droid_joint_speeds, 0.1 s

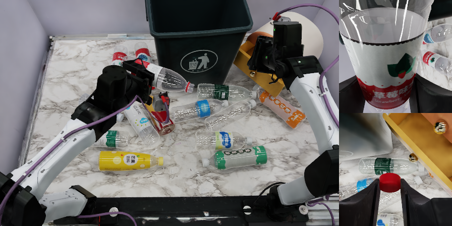R joints 8 85 83 -36 2 15, 409 -242 261, 78 9 -62, -4 -98 -19, 30. L joints -32 68 56 -7 2 87, 360 120 290, 79 -52 -34, -31 14 -94, 52. Camera -168 36 974, 48 0 -87, -1 -100 0

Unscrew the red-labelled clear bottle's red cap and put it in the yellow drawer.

[-0.25, 0.58, 0.46, -0.40, 0.67, 0.80, 0.85, 0.00, 0.00, 0.00, 0.00, 0.00, 0.00, 0.58]
